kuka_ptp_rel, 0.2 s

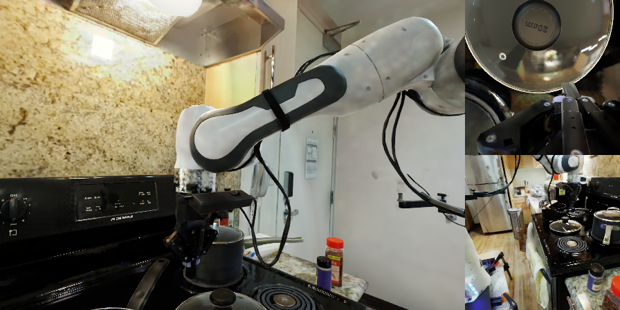R joints 6 19 3 -100 -1 120 26, 640 96 104, -1 0 -100, 27 96 0, 0. Camera 340 505 349, 46 -89 1, -89 -46 5

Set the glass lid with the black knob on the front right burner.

PTP_REL {A1 -0.05, A2 -1.85, A3 -0.03, A4 -2.69, A5 0.06, A6 0.86, A7 0.12}
GRIP(40.2)
